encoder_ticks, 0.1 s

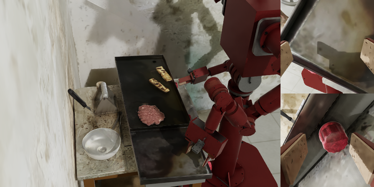R joints 59 -89 -111 -84 38 -29 13, 241 -194 49, 97 6 -24, -16 -61 -77, 46. L joints 60 108 -89 -115 22 132 -31, 333 398 130, 22 -1 -98, 61 -78 15, 74. Camera 685 1262 1143, -12 -78 -61, -99 15 0
2721,1037,785,1088,2479,1722,2192,46,2727,3276,1040,737,2294,3548,1696,74

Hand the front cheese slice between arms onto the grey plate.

2692,1034,789,1055,2474,1732,2171,45,2727,3276,1040,737,2294,3548,1696,74
